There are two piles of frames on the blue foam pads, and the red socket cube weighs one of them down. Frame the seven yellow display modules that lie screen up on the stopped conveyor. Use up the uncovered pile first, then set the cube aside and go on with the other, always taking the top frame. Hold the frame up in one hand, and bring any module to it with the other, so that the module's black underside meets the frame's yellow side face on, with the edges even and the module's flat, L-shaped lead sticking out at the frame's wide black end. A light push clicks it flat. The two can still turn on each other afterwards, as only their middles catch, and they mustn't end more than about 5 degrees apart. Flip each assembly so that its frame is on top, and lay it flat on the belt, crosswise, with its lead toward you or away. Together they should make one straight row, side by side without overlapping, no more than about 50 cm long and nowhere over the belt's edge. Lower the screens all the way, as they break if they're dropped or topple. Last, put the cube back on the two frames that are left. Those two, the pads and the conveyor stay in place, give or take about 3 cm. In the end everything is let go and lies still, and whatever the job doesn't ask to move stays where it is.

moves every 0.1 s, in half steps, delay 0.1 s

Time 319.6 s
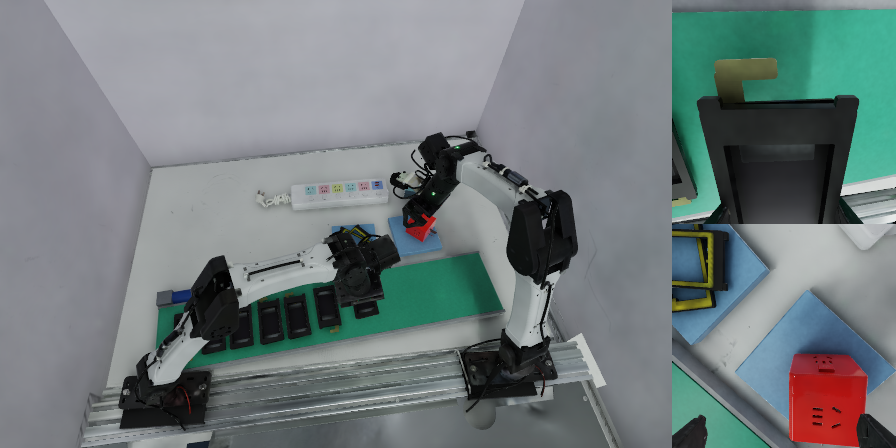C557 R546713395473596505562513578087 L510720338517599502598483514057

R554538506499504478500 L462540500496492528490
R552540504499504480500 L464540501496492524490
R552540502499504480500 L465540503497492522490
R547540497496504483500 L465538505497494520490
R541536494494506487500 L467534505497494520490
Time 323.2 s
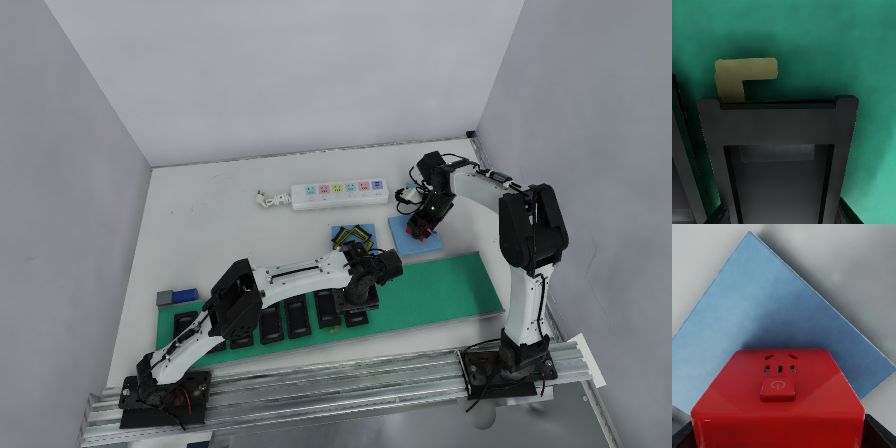C557 R554731397488599506563503577087 L504733337498600499598502517057

R491500509 L510510503
R491500509 L510508503
R491500509 L508508503
R491500507 L508508503
R493500505 L508508503
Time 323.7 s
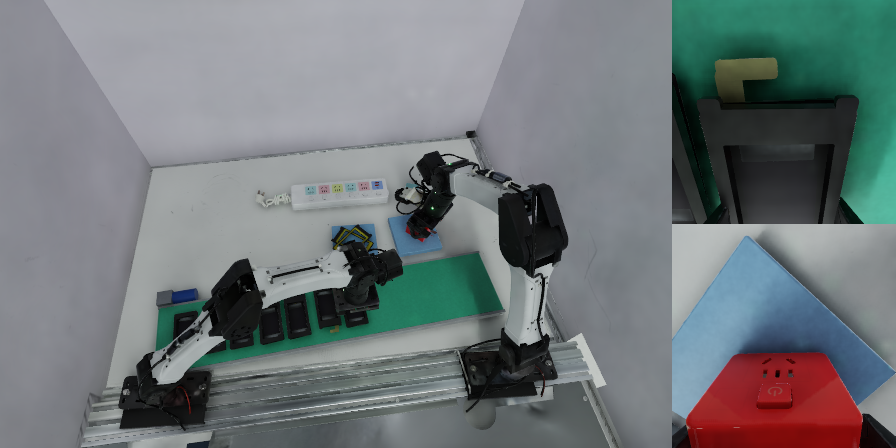C557 R554731397488599507563502577087 L504733337498600499598503517057

R493498503 L508508503
R494498499 L508508503
R496498499 L508508503
R496498499 L508508503
L508508503
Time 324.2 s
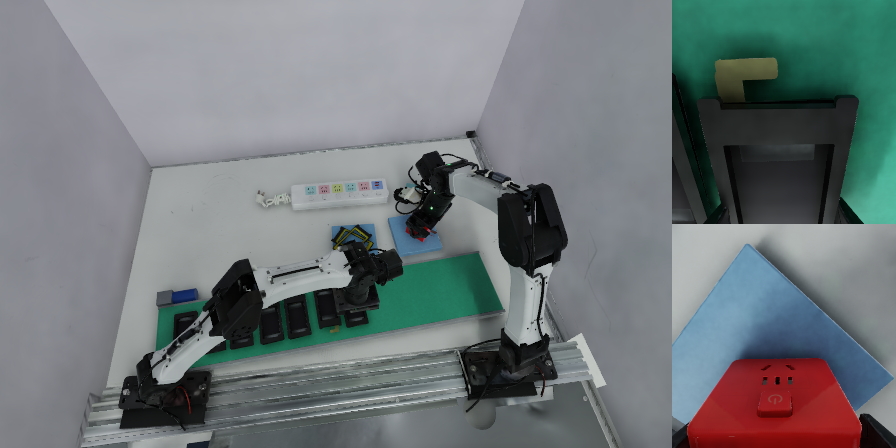C557 R553732398487599508563502578087 L504733337497600499598503517057

L508508503
L508508503
R498498500500500500460 L504504501500500500490
R500498500500500500460 L500500500
R500498500500500500473 L500500500500500500514
R500498500500500500488 L500500500500500500507
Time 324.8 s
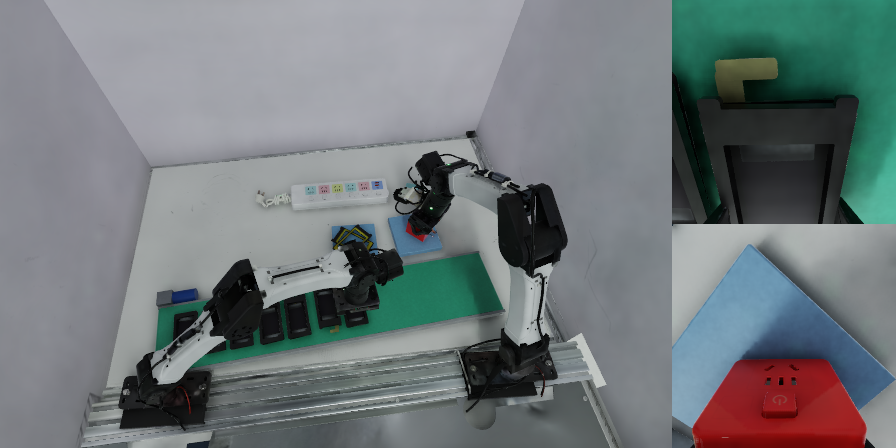C557 R553732398487599508563502578060 L504733337497600499598503517057

R500498500500500500488 L500500500500500500505
R500498500500500500488 L494492497
L491492495
L491492495
L491492495
R500494500 L491488495
R500488500502500500490 L494482497500500500500
R500474500504500501490 L494470497
R500460500506500503490 L494458497501500496500
R500440502506500503490 L494444497
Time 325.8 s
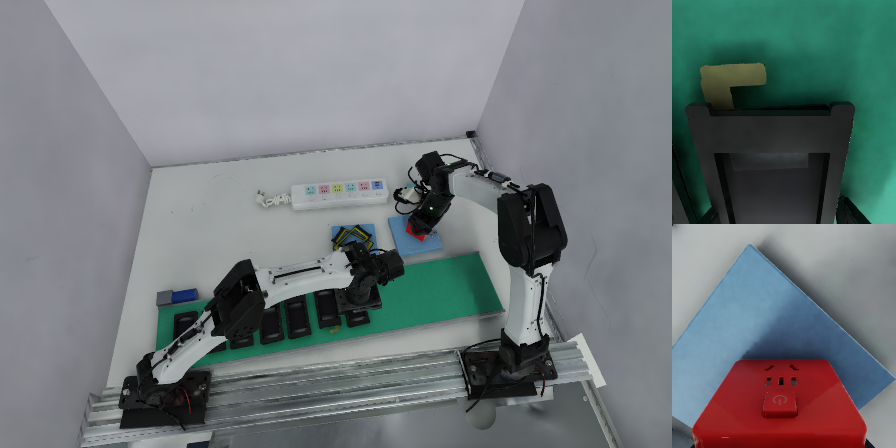C557 R553732398487599508563502578060 L505734338499600499598502517063

R500420502508500503490 L494432497
R488406502508500503490 L492418499
R475398504510502503490 L492408501503500494500
R448412496510502503490 L471408506507502495500
R427430487506506503490 L450408513509504497500
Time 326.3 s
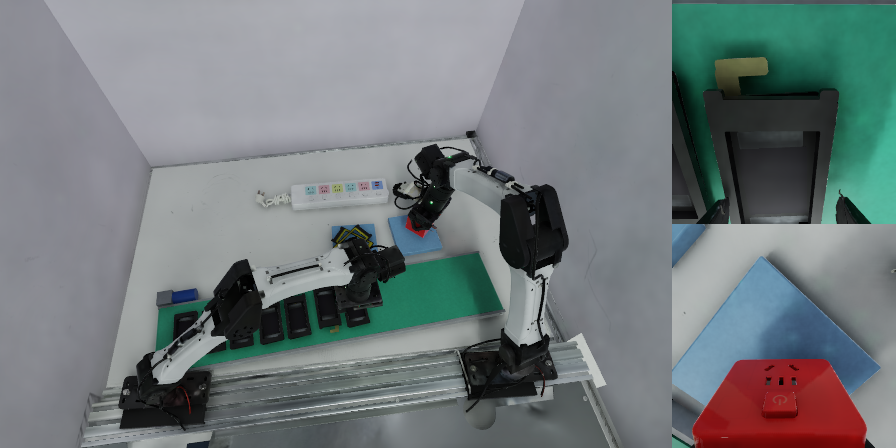C557 R550723398487599508562502579060 L505729338498600499598502517063

R440448485504506501490 L447414514511506496500
R439458487504510501490 L436418525513508494500
R442472493504512499490 L425430527515512494500
R434482492502514498490 L413440529517514494500
R450488497503512496490 L441444528517512492500
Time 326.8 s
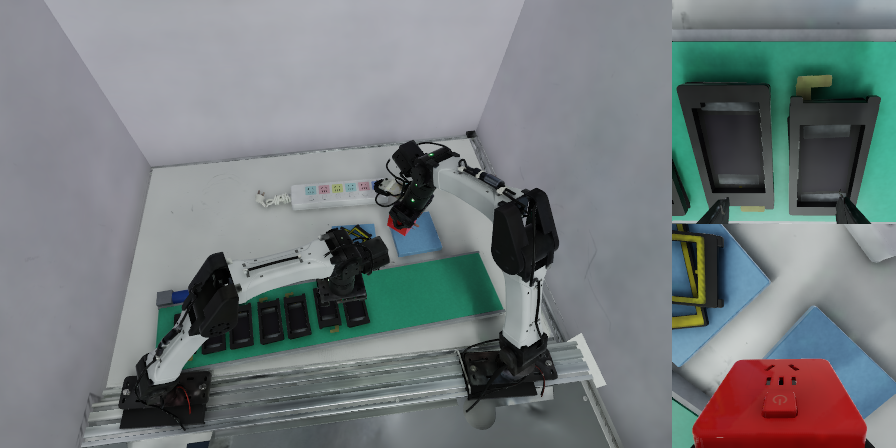C557 R537718395485598509562502579060 L494722340496600502599503517063

R446492494501512496490 L445442530520514491500
R446490496501514496490 L443444530520516491500
R434488498503514496490 L421450529519516495500
R446488498502512498490 L435450527517514492500
R445490492500512498490 L439444531520514491500
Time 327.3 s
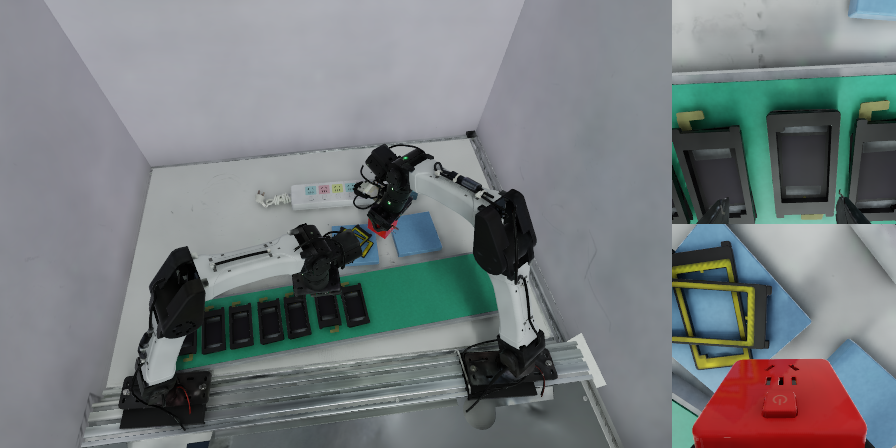C557 R523718392486599508564503577060 L480718344496600509599503512063

R447490492501512496490 L439448531522516491500
R434488496503514496490 L421452531521516495500
R448490496503510496490 L435456527519514495500
R459496492503510496490 L437452529519514495500
R473500494501512496490 L435454527521516495500
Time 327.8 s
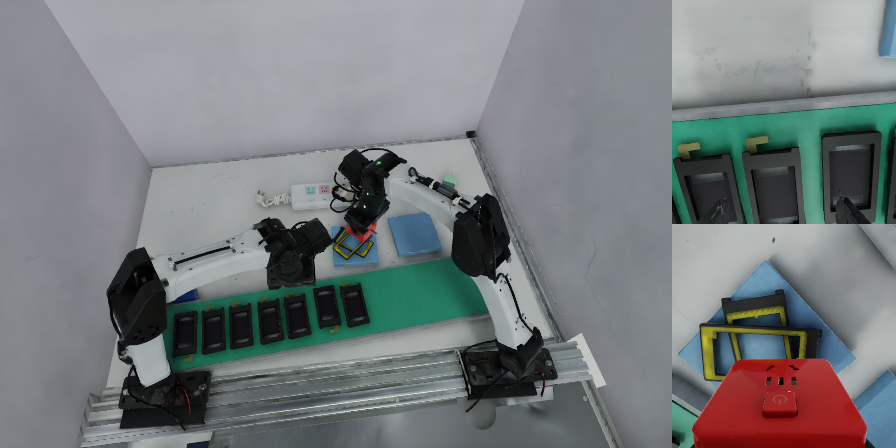C557 R509719389486599507565503576060 L466712349499598518600500508063

R472502500503512496490 L419458528521518497500
R475498504505510497490 L434460524519514497500
R485500504505508497490 L435456527519516497500
R497498506505506497490 L437460527521518497500
R502496510506506499490 L419464528520518499500
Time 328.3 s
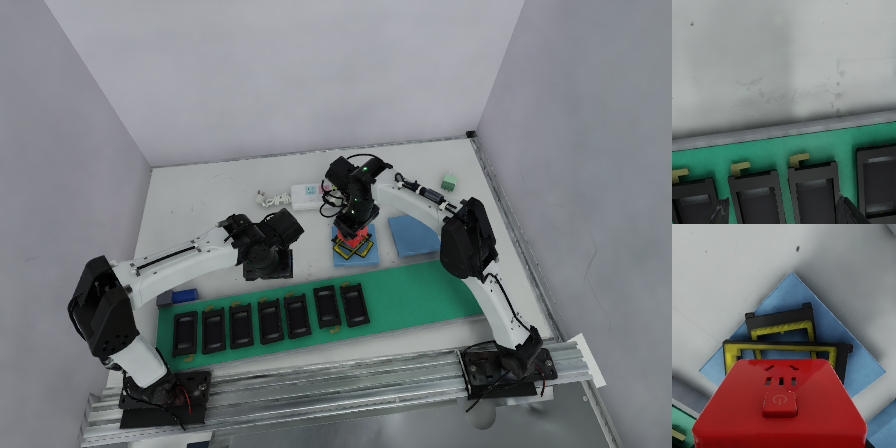C557 R504721387488599506567504574060 L454708353501597525600499503063

R502494512506506499490 L434464523518514499500
R502494510506506499490 L436460525521516497500
R502494510506506499490 L438462525521518497500
R502494512506504499490 L419466526520518499500
R502494512506504499490 L438466523518514499500
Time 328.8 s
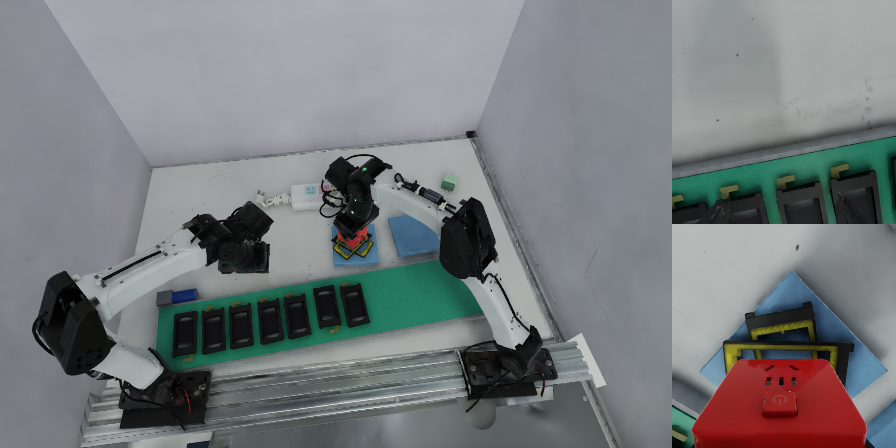C557 R504721387488599506568504573060 L441705357502595531600499499063

R502494510506504499490 L442464522518518499500
R502494510506504499490 L444468520518520499500
R501494510 L426470521518520499500
R499494508 L443472518517518496500
R497494506 L449466519519520497500
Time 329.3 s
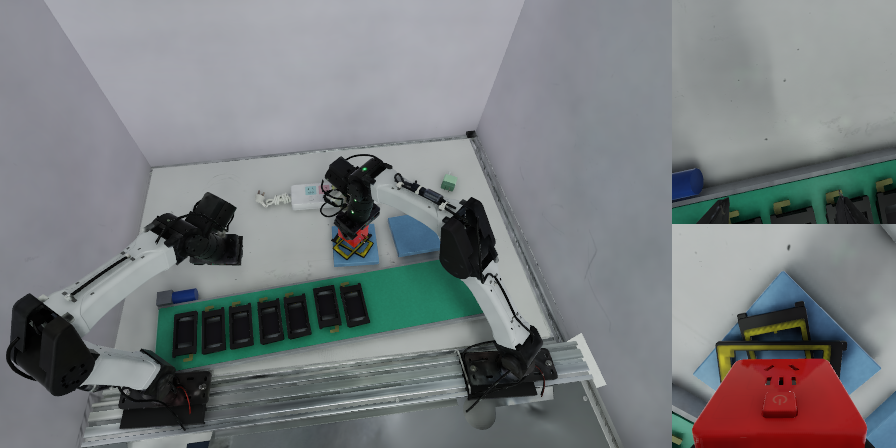C557 R505721388490599508569501572060 L423701362501592539600500497063

R497496504 L450468521519524497500
R497496504 L438468523521524497500
R498496502 L449472519519520497500
R498496500 L461470516519522497500
L474472514517522496500
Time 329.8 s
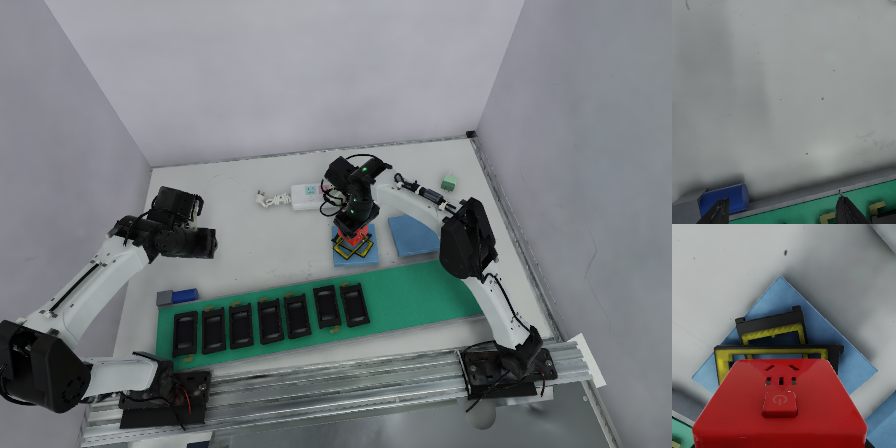C557 R504721389489599509569501572060 L411697366503589545600501493063

L472474514517520496500
L470474512517518496500
L480474509517518496500
L491476509517518496500
L495478507514516498500
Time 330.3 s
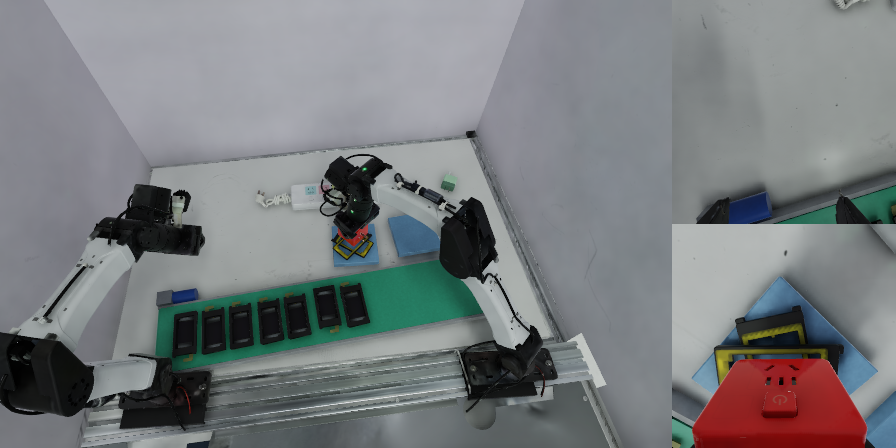C557 R504721389489599509569501572060 L404696368505588547599500489063

L495480507514514498500
L495478507514514498500
L493478507515512496500
L495478507515512496500
L499478506515512496500
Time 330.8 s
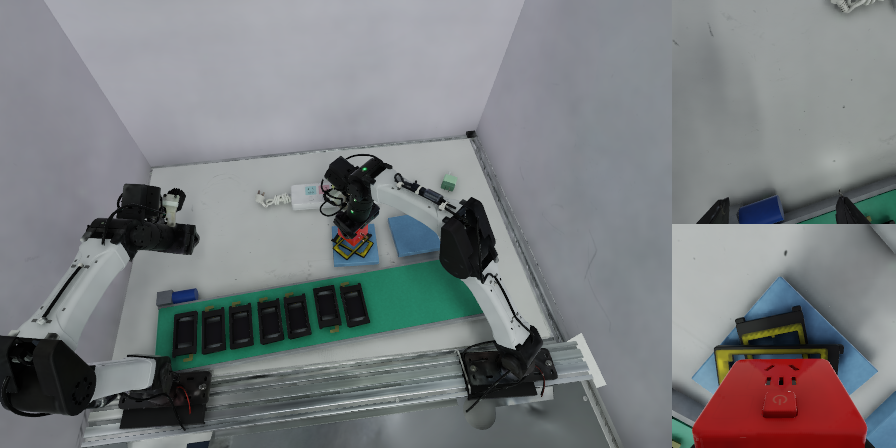C557 R504721389489599509569501572060 L401695369506587549599501486063

L506480503515512496500
L510480501513510496500
L512480502512510498500
L510482501512508498500
L510482501510508498500
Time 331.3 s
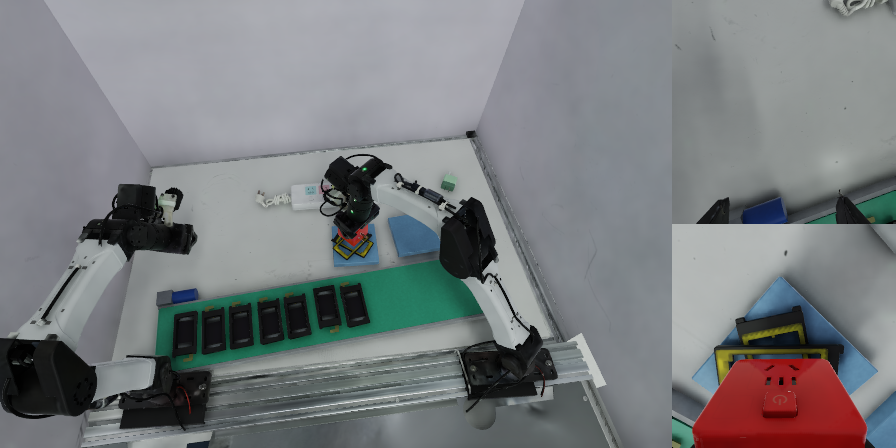C557 R504721389489599509569501572060 L400694369507586550599501485063

L510484501510508498500
L508488503507506497500
L504496503
L502502502
hold
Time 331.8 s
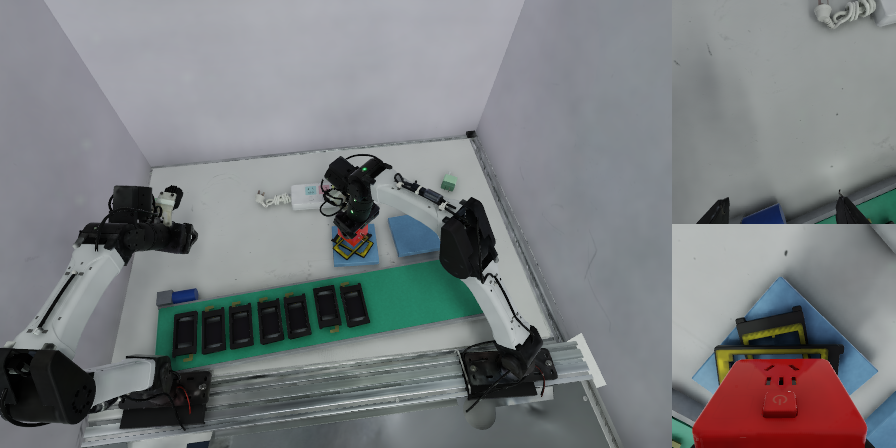C557 R504721389489599509569501572060 L402692370511584554598500481063

L498504500
L498504500
L498504500
L498504500
L498504500
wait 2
R500502500
R500508500
R498520500
R498532498
R498542498
R501546496
R500534498
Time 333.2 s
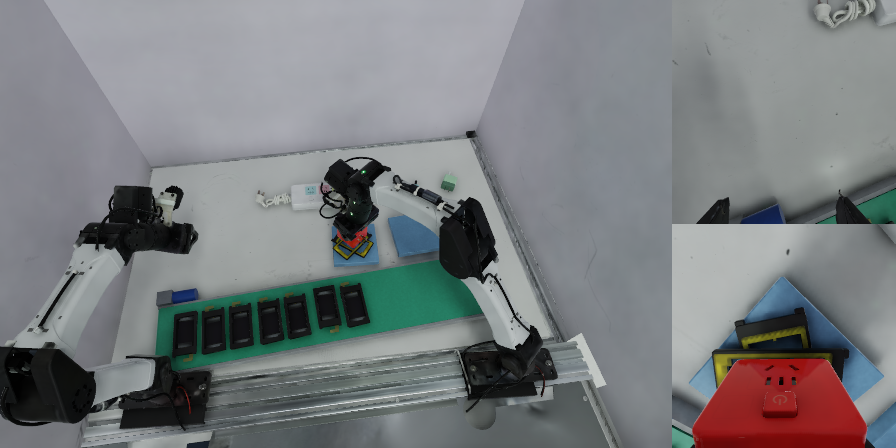C557 R504724388489599509569501572060 L402692370511584554598500481063

R500528502
R500530500
R502530498
R502532498
R502532498
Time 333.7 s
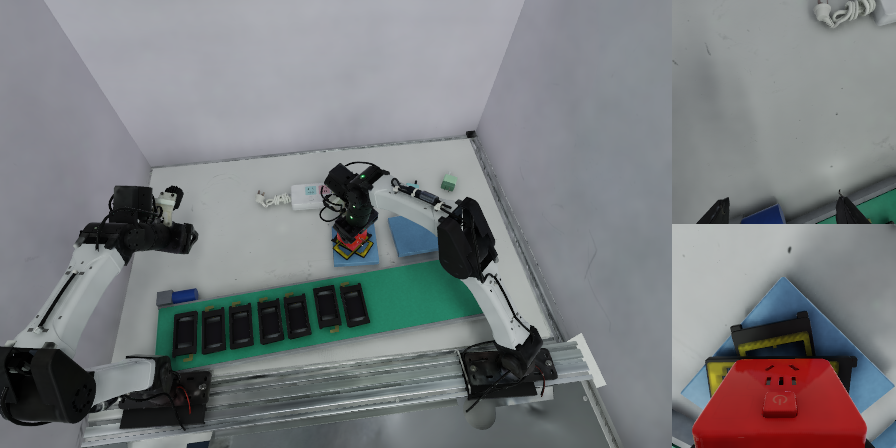C557 R504727389489599510569501572060 L402692370511584554598500481063

R502530498
R505530497
R505528497
R505526497
R505522497
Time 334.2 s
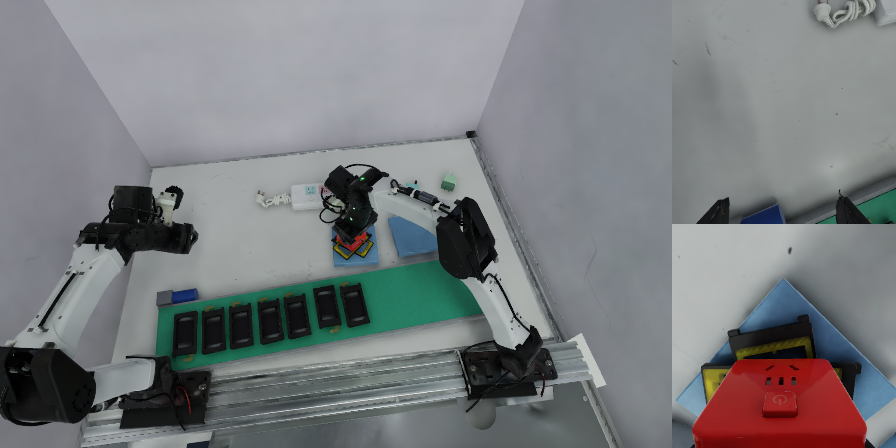C557 R503729389488599510569501572060 L402692370511584554598500481063

R505522497
R505522497
R505522495
R505520497
R505516497
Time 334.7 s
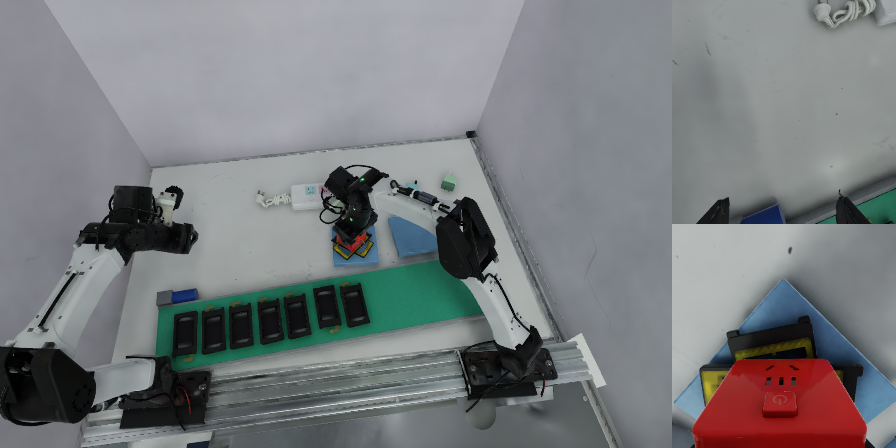C557 R503729389488599510569501572060 L402692370511584554598500481063

R505516497
R505516497
R505516497
R505516497
R505516497
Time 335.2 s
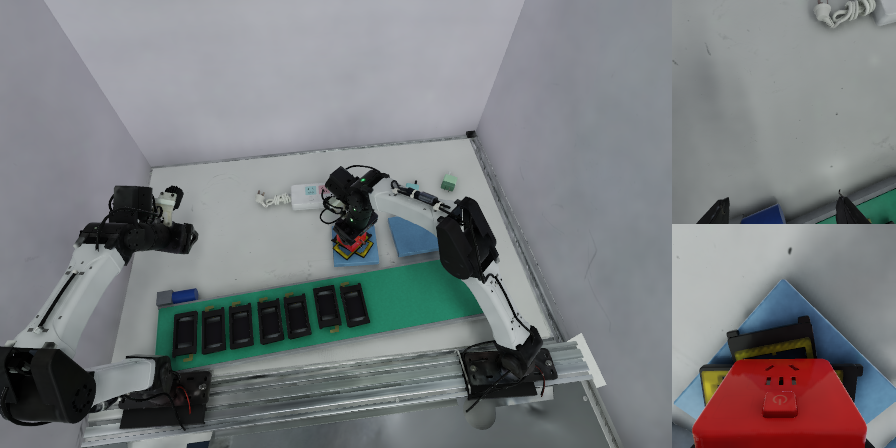C557 R503729389487599511569501572060 L402692370511584554598500481063

R505516497
R505516497
R505516497
R505516497
R502510498
R502502500500500500490
R502502500500500500528
R502504500500500500528
R502502500500500498523
R499494504
R497492504
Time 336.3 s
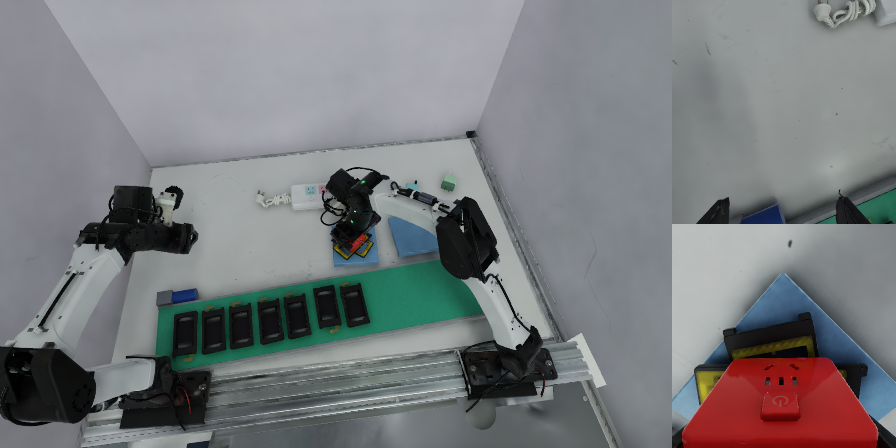C557 R504731389488599510569501572086 L402692370511584554598500481063

R497492504
R497492504
R497482504
R497474504502500502500
R497448504
R500428500504500503500
R502408500
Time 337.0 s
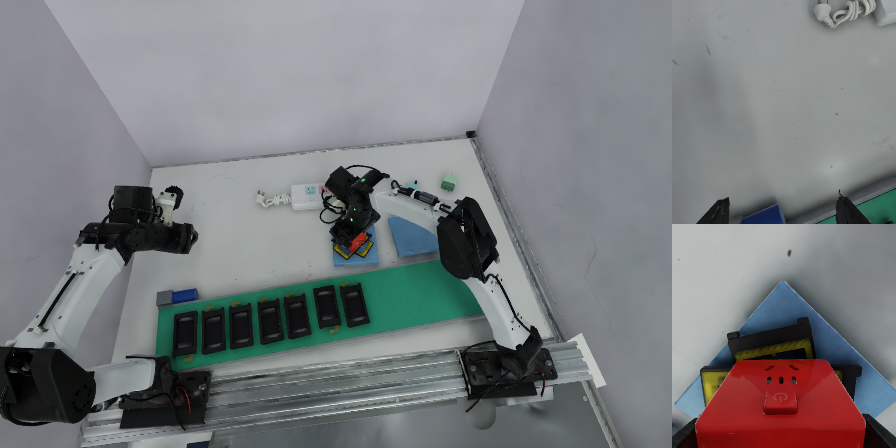C557 R503728389487598512569501572086 L402692370511584554598500481063

R505404497
R509414493
R511428492
R532448487500504498500
R551454485502508500500
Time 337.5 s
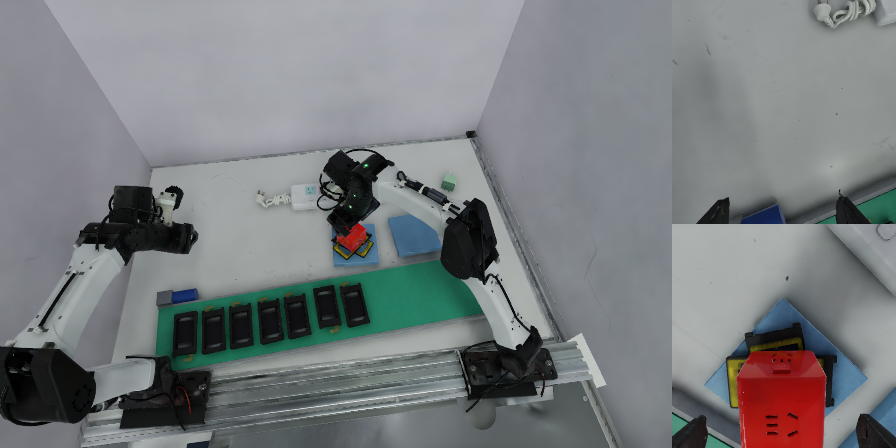C557 R502716391485598513569501572086 L402692370511584554598500481063

R575450487508512503500
R592442495513518508500
R592438510520520513500
R594444520522522515500
R592454520522522513500
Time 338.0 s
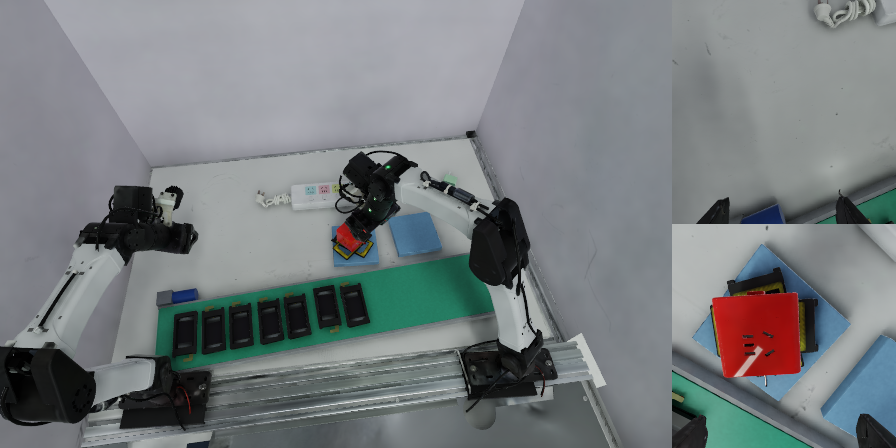C557 R515711385486598515573501568086 L402692370511584554598500481063

R591462516522522513500
R564470516519516511500
R567468514519516511500
R570466517519518511500
R590470509519520509500
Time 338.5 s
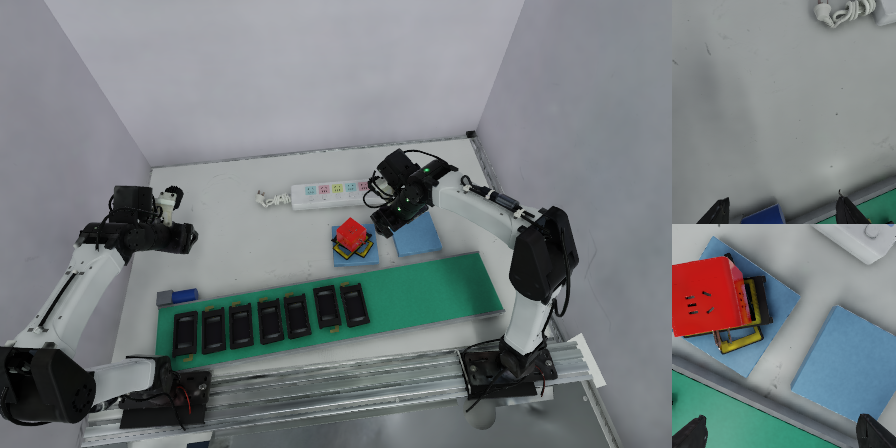C557 R531706385482595525581500559086 L402692370511584554598500481063

R573470511517516509500
R571466511519516509500
R573470511519516509500
R590476505517518507500
R574478507513514506500
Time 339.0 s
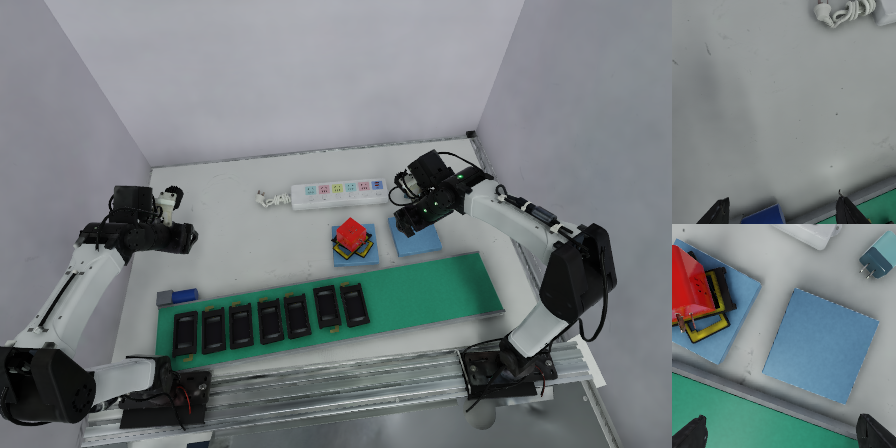C557 R546702384482592533587500549086 L402692370511584554598500481063

R572472507515512506500
R572474505517512507500
R585480499515512506500
R571480500513510506500
R556478504515506508500
